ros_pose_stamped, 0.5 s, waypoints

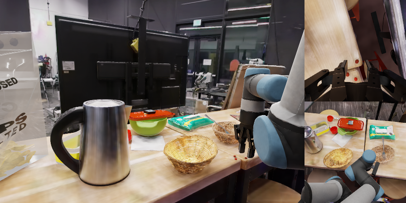R 270 -74 33, 1 0 -100, -94 34 -1, 34. Camera -40 606 324, 79 -59 -18, -60 -80 3
pose: {position: {x: 0.2698, y: -0.0742, z: 0.0327}, orientation: {x: -0.576, y: 0.818, z: -0.001, w: 0.004}}
gripper: {position: 0.0338}

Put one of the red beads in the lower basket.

pose: {position: {x: 0.2671, y: -0.0739, z: 0.0211}, orientation: {x: -0.576, y: 0.818, z: -0.001, w: 0.004}}
gripper: {position: 0.0340}
